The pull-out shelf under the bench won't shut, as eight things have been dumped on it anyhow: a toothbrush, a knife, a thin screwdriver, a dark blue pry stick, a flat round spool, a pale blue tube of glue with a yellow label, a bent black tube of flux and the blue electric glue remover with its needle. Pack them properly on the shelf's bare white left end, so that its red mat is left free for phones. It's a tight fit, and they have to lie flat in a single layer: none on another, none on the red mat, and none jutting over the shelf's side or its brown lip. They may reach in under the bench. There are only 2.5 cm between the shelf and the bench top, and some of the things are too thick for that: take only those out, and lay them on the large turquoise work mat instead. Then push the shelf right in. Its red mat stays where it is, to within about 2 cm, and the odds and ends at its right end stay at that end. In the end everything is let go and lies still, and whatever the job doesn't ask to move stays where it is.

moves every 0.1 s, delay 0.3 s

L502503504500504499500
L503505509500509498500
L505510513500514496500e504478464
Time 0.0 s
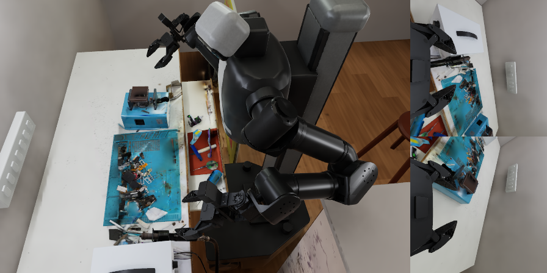C552 R433727532428557461452500588093e536722507 L476727345418555514518501598092e606691364

L506512515500517496500e502474456
L509514515499519495500
L509514516499519495500
L507513516499518495500
L507513517499519495500
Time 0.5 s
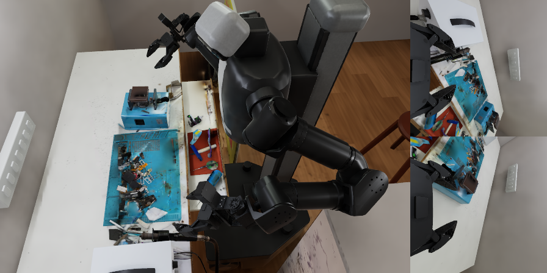C552 R433727532428557461452500588093e536722507 L478731351425558532538499592092e607684352

L507512517499519496500
L507513517499519496500
L508514518498519496500
L508513518497519496500
L509513519497519496500
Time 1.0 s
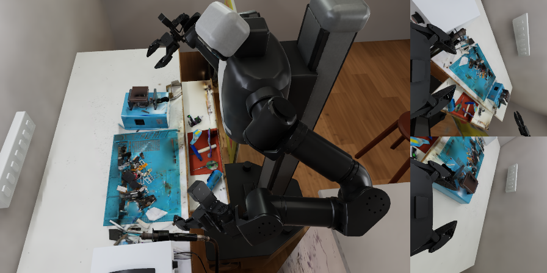C552 R433727532428557461452500588093e536722507 L481736360444564553567497574092e600679335

L508513519497519496500
L509514520497519497500
L509513520497519497500
L511514521497519497500
L511514521496519498500
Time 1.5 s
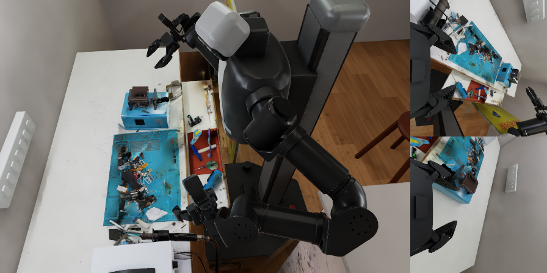C552 R433727532428557461452500588093e536722507 L486743369469570564587495549092e588676321

L513515522496519498500
L513515522496520498500
L513516522495520499500
L514517522495519499500
L515515524496518500500
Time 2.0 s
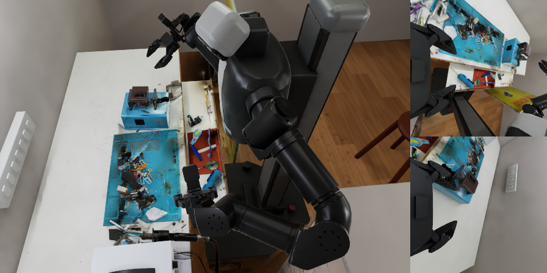C552 R433727532428557461452500588093e536722507 L491750380493575566598493518092e571671309

L512511513496512499500
L515514508494514499500e404436505
L514515524497516501500e386437516
L518520528495522502500e359428525
L517518523495519501500e365424525
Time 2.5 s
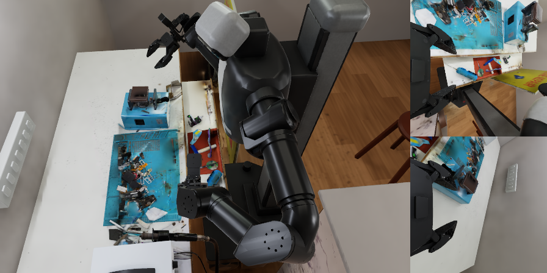C552 R433727532428557461452500588093e536722507 L497757389511580560599493491092e546662301

L519519525494522501500e351419534
L519520524493523502500e344415541
L519520522492523502500e342413547
L515517512493519502500e353409545
L515517505492518502500e361408549
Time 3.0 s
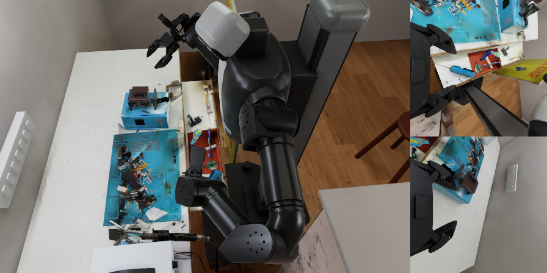C552 R433727532428557461452500588093e536722507 L501761398519580556597493477092e537668303

L513518496490516502500e372410550
L511519486489514502500e389416550
L506522469486511503500e413426545
L498523459484507504500e444443535
L496515470489505503500e472471522
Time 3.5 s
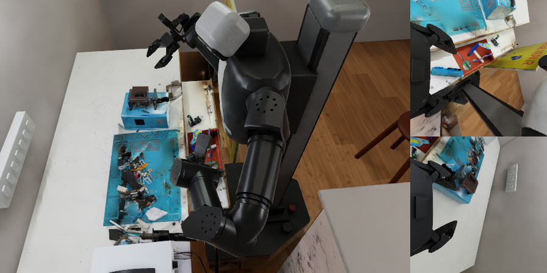C552 R433727532428557461452500588093e536722507 L507762414528578556591496459092e513665309

L501506493496504501500
L502503503499503500500
L502503504499503500500
L501502502
hold
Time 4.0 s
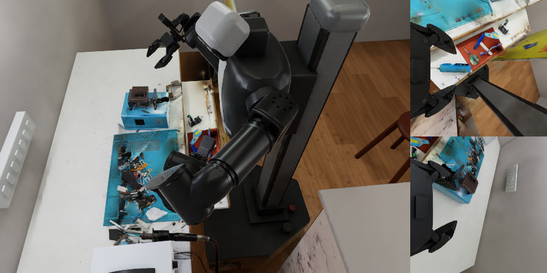C552 R433727532428557461452500588093e536722507 L508768406530586541586493450092e492648321

hold
hold
hold
L500507500501500502460
L500514500502499503460
L502517498502498502463
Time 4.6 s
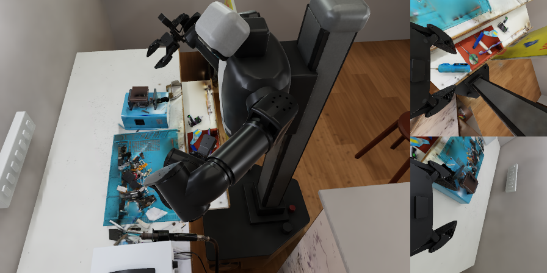C552 R433727532428557461452500588093e536722507 L508769407531586540585493448092e490649323

L502517498502498503479
L501517498501498502493
L503517499501498501500
L501516500
L503513500
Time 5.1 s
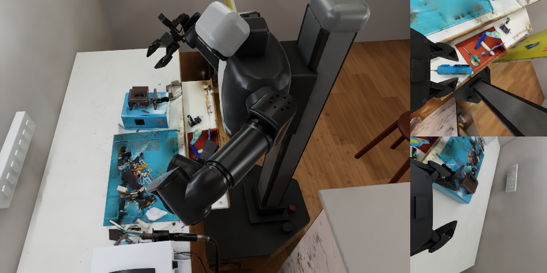C552 R433727532428557461452500588093e536722507 L507776407526586543587499450051e491654322

L501510500
L500505501
L500504501e503506498
L500505501e503507498
L500506500
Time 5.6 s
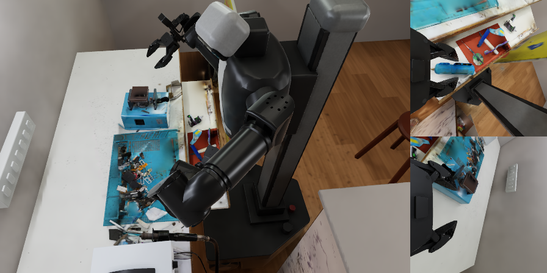C552 R433727532428557461452500588093e536722507 L508782406524586544588500452051e490658323

L499505499
L500505500
L500505501
L500503501500501500460
L500500501500501500460
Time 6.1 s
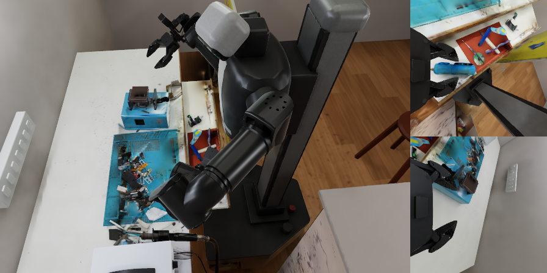C552 R433727532428557461452500588093e536722507 L508785406524586544588500452051e491661323

L500499501500500500460
L500500501500500500465
L500499501501500500465
L500499501501500500465
hold
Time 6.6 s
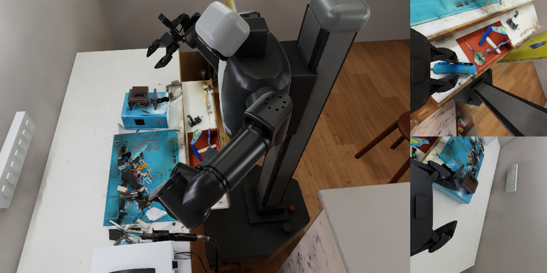C552 R433727532428557461452500588093e536722507 L508786406525587544587500451036e490662324

hold
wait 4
L498485501
L496470501500498500490
L482461508500493500490
L471461512500489500490
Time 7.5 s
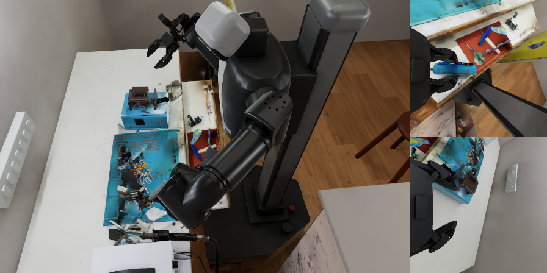C552 R433727532428557461452500588093e536722507 L508785407525586544587500451036e491661323

L463473516501488502490e507493493
L463486515500488502490e503503497
L468493513500488500490
L466495514501488501490
L465499514500488501490
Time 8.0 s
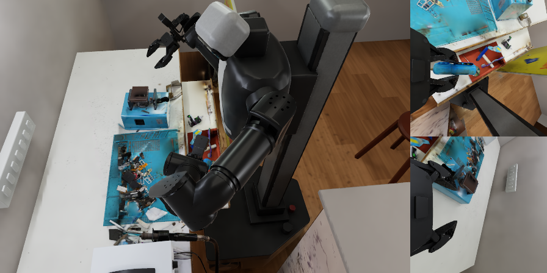C552 R433727532428557461452500588093e536722507 L497770411517586547594500466036e494654320

L469500514500489500490
L468500515500489500490
L467501514500488500490
L468500514500490501490e494513508
L483500508500495501490e498510503
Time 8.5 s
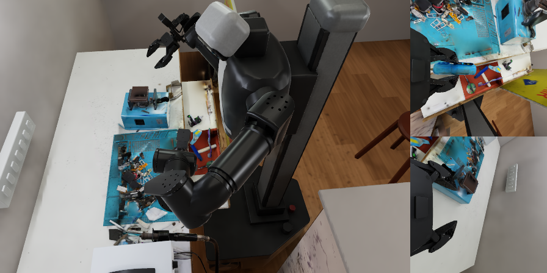C552 R433727532428557461452500588093e536722507 L480769417507586550599500487036e491657322

L487500508501495500490
L486501508501494499490
L483501508500494500490
L486501507500495500490
L491500505
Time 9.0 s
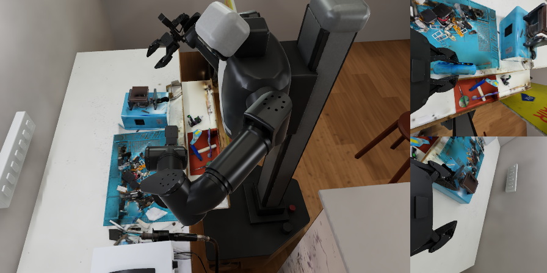C552 R433727532428557461452500588093e536722507 L469769422499586551600500502036e489660325

L494503503500498500490
L497505503
L498505503
L498504504500499500490
L499502503
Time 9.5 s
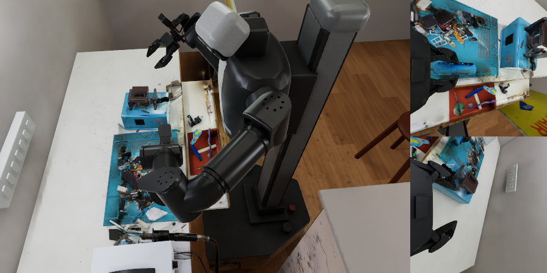C552 R433727532428557461452500588093e536722507 L463771423495586550600500509036e487662328

L501503502
L500504501
L500504502
L501503502500501500515
L502501502500501500515
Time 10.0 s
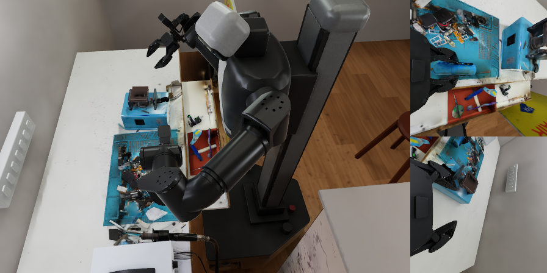C552 R433727532428557461452500588093e536722507 L462772424495586550599500510036e487663329

L502500501500500500513
L502500501500500500506
L502500501
hold
hold
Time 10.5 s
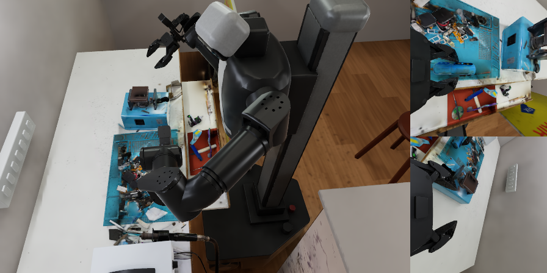C552 R433727532428557461452500588093e536722507 L462773424494586550600501510048e486664329

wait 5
L501485502
L502470503
L507465515502501499473
L515470525503501498473
L521490529502501498479e494511510
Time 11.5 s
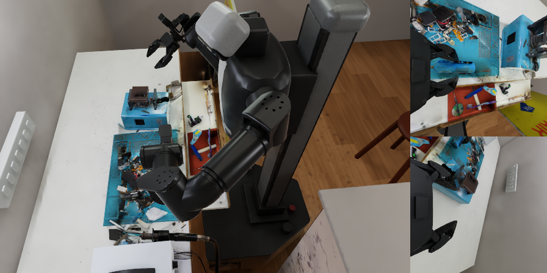C552 R433727532428557461452500588093e536722507 L464770425496587550600499510049e486663329

L521506528502501499491e494521513
L523514526502501497500
L523515524502501497500
L522514524
L524514523502500498500
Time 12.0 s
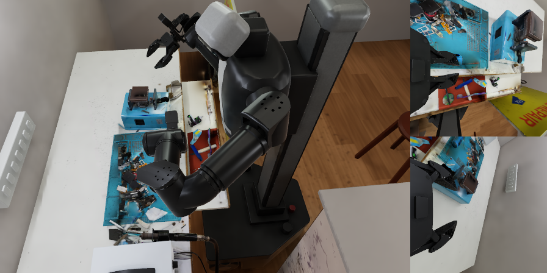C552 R433727532428557461452500588093e536722507 L473764436499585553600496508023e484665332

L526514523502501497500e501526513
L526515522502500497500e503527513
L525513522
L525513521502501498500
L526513521502501498500
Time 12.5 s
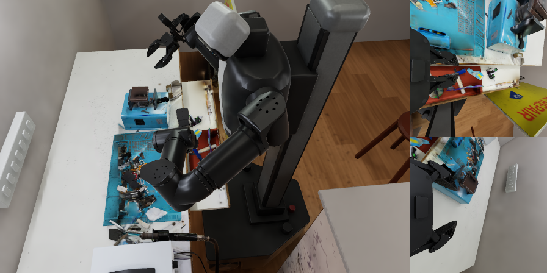C552 R433727532428557461452500588093e536722507 L485771448503583555599492507022e482675340

L524513518
L517508512500500498500
L513507510e506515507
L510507509501500499500e507515505
L512506510
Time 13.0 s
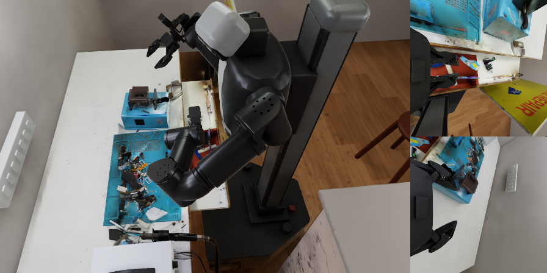C552 R433727532428557461452500588093e536722507 L497777457505582557599489506022e483685347

L509505508
L507504506
L506504505
L504504503
L504503503
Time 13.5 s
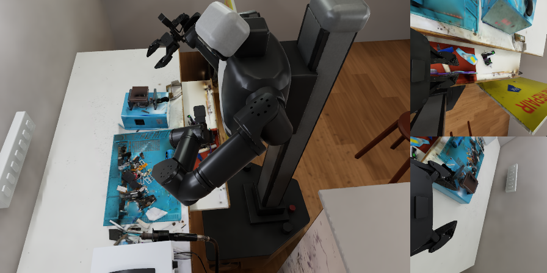C552 R433727532428557461452500588093e536722507 L502779462507581558599487506022e485690351

L503503503501500499500
L503503503
L503503502
L502502502
hold
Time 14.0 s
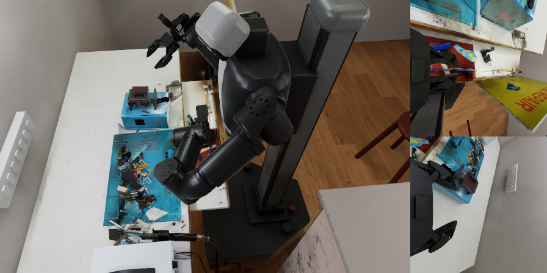C552 R433727532428557461452500588093e536722507 L505780464508581558599486506022e486692352

hold
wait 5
L500502500
L500504500
L500506500
L500505500500499500500
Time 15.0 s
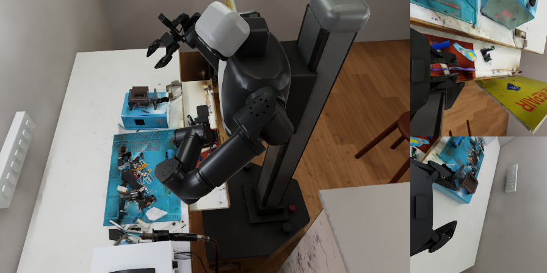C552 R433727532428557461452500588093e536722507 L505781464508581559599486506022e486692353

L500505500
L501505500
L501506500
L501504500
L501504500
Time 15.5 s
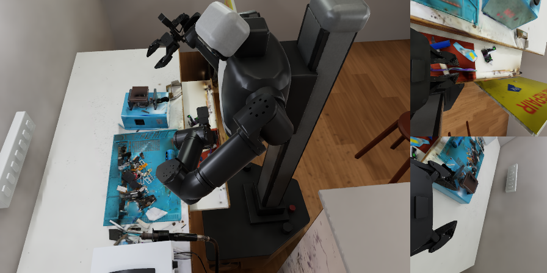C552 R433727532428557461452500588093e536722507 L505783464507581559599487507022e487694353

L500504500
L501504500
L501503500
L501503500
L501503500e505506499
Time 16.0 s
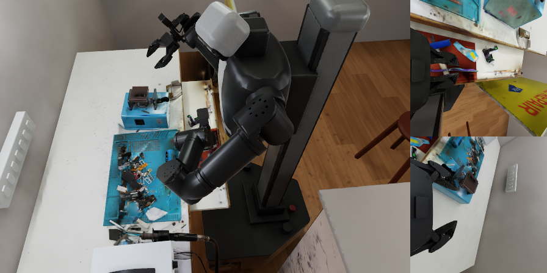C552 R433727532428557461452500588093e536722507 L505786464507581559599487507022e487695354

L500500500
L500500500
hold
hold
L500500499500500500478
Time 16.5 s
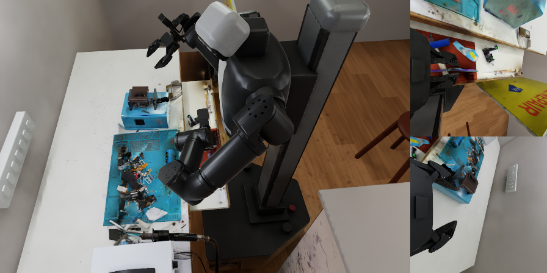C552 R433727532428557461452500588093e536722507 L505786465507581559599487507022e489696354

L500500499500500500478
L500500499500500500485
L500500499500500500490
L500500499500500500490
L500500500500500500490
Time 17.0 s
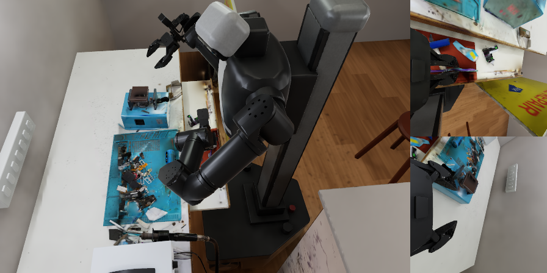C552 R433727532428557461452500588093e536722507 L505786465507581559599487507011e489696353

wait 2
L500486494500499501490
L500472488500497501490
L500475478500495500490
L500486469500493501490
L501494463499491501490e523498461
L503496464499490500490e528499462
L503498464500490500490
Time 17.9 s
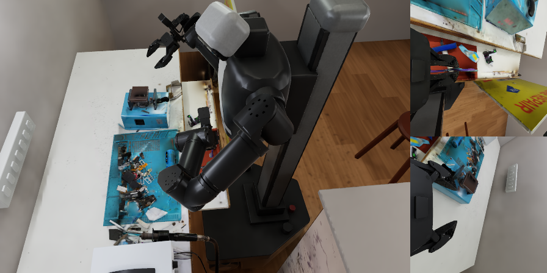C552 R433727532428557461452500588093e536722507 L505779458503581559599488512011e490693346

L502499464500490500490
L504501462499487500490
L504501463498484500490
L505501473499488499490
L504500476499487499490e531498481
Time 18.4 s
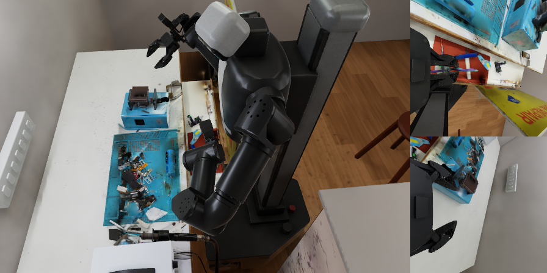C552 R433727532428557461452500588093e536722507 L505778440491582557595490530011e503690327

L502500472499483501490e536497480
L504500471499481500490
L505500472498481499490
L504500475498481499490
L505501476498482499490
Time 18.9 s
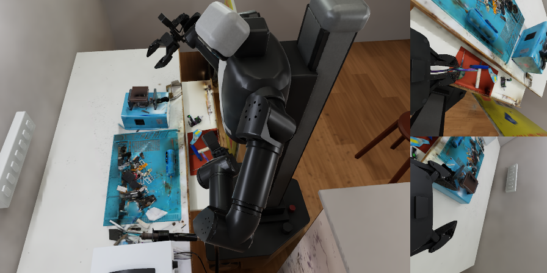C552 R433727532428557461452500588093e536722507 L506778424475583550583492555011e518688316

L505501478498482499490
L504501479498481499490
L504501480499481499490e522502497
L505501480499482499490e521502498
L503501479498481499490
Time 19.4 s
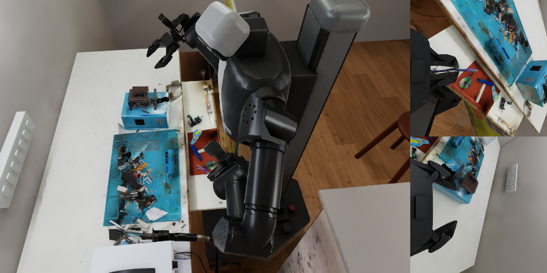C552 R433727532428557461452500588093e536722507 L506778412460584536560495580011e530686311

L502501480498481499490
L503502481498481498490
L503501481499481498490
L502501482499481499490
L503501481499482499490
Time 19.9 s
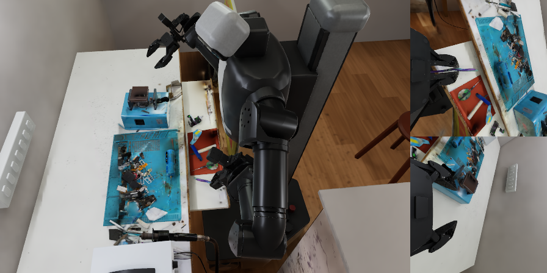C552 R433727532428557461452500588093e536722507 L507778401451586517530498595010e538687311

L502503485499484499490
L501504486499485499490e513508504
L500512492500490499490e512509506
L500519494500493499490
L492514496500497499490
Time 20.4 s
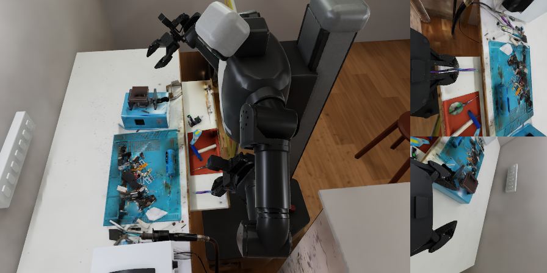C552 R433727532428557461452500588093e536722507 L507779391450587499499500600010e542690312

L485506498
L478500499
L479500498
L486500499
L488500499500499502490e502502501
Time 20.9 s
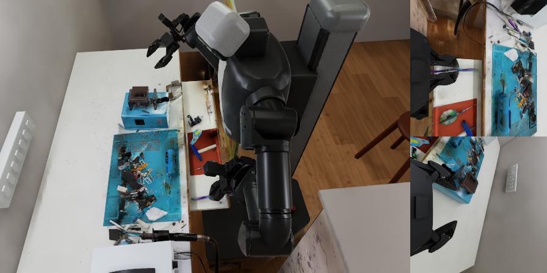C552 R433727532428557461452500588093e536722507 L504784389452588496491500600010e543693314

L489501500e503503502
L490501500
L493500500
L496502500500500503490
L496504501499500505490
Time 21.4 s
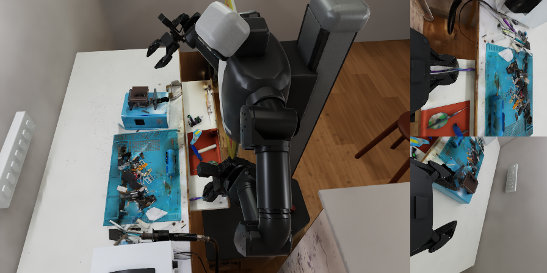C552 R433727532428557461452500588093e536722507 L498784388451587495490500600010e542693314

L500506501499500503490
L501506501500500504490
L499505501500500505490
L502506501500500504490
L501503501500500502514
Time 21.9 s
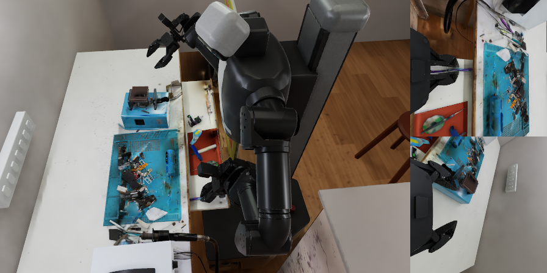C552 R433727532428557461452500588093e536722507 L495785388445584494491501600010e543694315

L502502501500500500506
hold
hold
hold
hold
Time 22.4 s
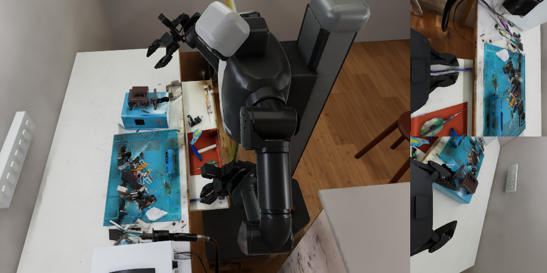C552 R433727532428557461452500588093e536722507 L496787388442581494491501600016e544696316

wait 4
L498490502500499497500
L497479505501498494500
L489481512502497490500
L487491514502496486500
L482493518503495487500
L482494518504495487500e481511512
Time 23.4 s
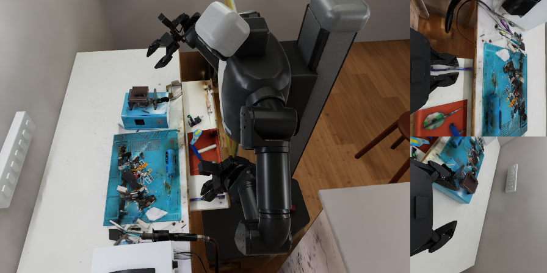C552 R433727532428557461452500588093e536722507 L497784389449586493489501599016e542695316

L484496519504495486500e481511513
L482496517503495486500
L485496519504495486500
L487497521504495486500
L493498525504495486500
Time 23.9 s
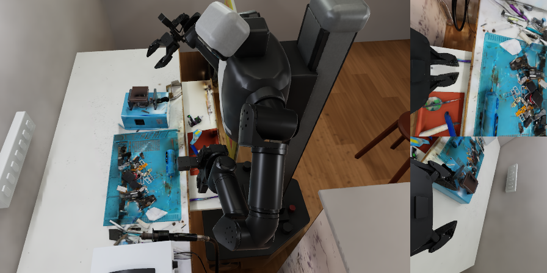C552 R433727532428557461452500588093e536722507 L493782397477597495480501598016e532700321

L496497529504495486500
L503498532505495487500e475507521
L505498532504496489500e476503518
L507499525503498491500
L507499521502498494500
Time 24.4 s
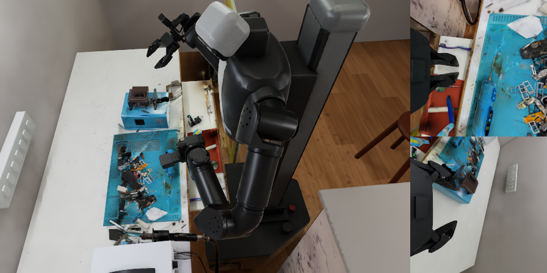C552 R433727532428557461452500588093e536722507 L492782410506600501472501596016e521705330

L507500516501498496500
L508500515502499496500e485496506
L507500512501499497500e482491503
L502500507500500499500
L504499507
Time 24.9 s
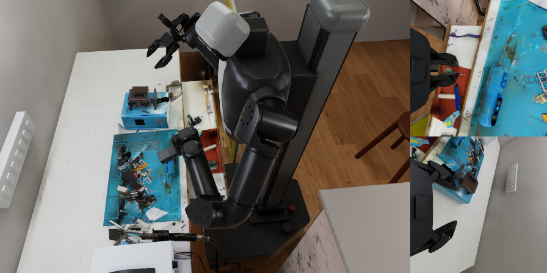C552 R433727532428557461452500588093e536722507 L496781422519598506467500595016e514707337

L503500505501500499500
L503500505e484490501
L503500506500499498500e480487501
L500499503
L501500505501500499500
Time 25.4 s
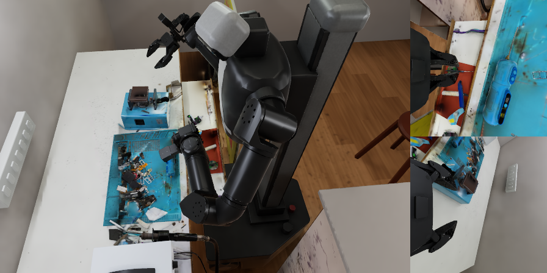C552 R433727532428557461452500588093e536722507 L498781426522597508467500594016e509706339

L501500503
Le489492500
Le490492500
L498499499
hold
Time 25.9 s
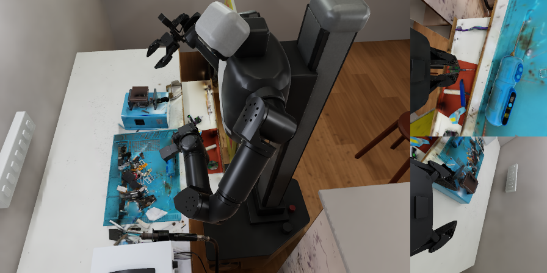C552 R433727532428557461452500588093e536722507 L500781427524597509466500594016e504703340

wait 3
L499504499
L498507498500501500500
L498509497
L499505499e488491502
L500504500e486489502
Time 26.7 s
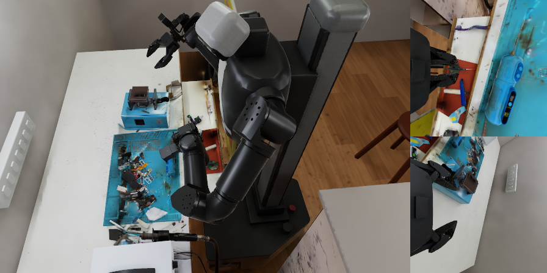C552 R433727532428557461452500588093e536722507 L499782427524597509466500594016e502701339

L498504498
L500506498
L500507499
L500506499e492495503
L501503499499501500484e492494502
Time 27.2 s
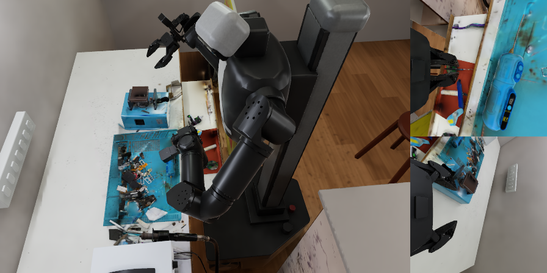C552 R433727532428557461452500588093e536722507 L499784427524597509467500594016e499698340

L499501498499501501484
L500501500500500500490
L500501499500500500495
L500501499500500500495
L500501499500500500495
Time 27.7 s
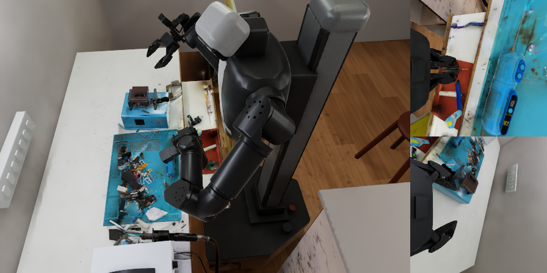C552 R433727532428557461452500588093e536722507 L499786427524597508468500595006e497697340

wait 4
L501486492
L502472485499502500495
L502476477500504500495
L501488470501505501495
L503496463500505500495
L502497477500503500495e502483483
L502499478500503500495e503483484
